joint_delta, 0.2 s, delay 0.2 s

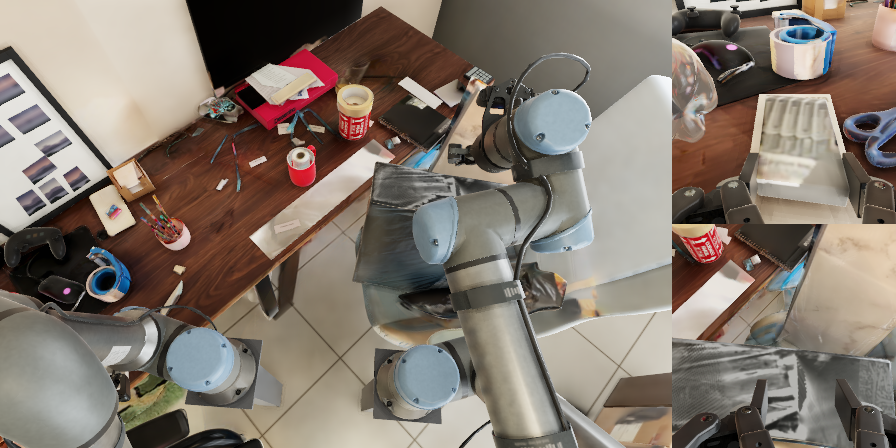R joints -72 -55 -113 -76 81 15, 381 -285 415, 47 -2 -88, -1 -100 2, 49. L joints 76 -101 -145 -86 59 164, -21 507 38, 86 31 -41, 34 -94 0, 57. Camera -95 -39 1032, 46 2 -89, 7 -100 2

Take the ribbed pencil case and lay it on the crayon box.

R500500500500500500501 L499489498513500500517
